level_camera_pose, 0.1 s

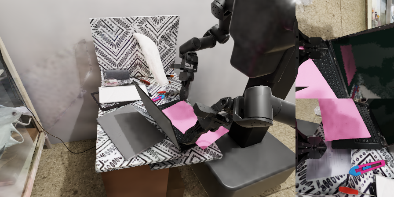R 220 646 893, -12 85 -51, -43 42 80, 0. L 164 599 522, -52 85 0, -14 -9 99, 0. Camera 708, 0 58 82, 100 0 0
R555661473488585449457542580000 L541650380448585500486491599000

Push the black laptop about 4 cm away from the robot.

R554662473488585449457542580000 L540650380
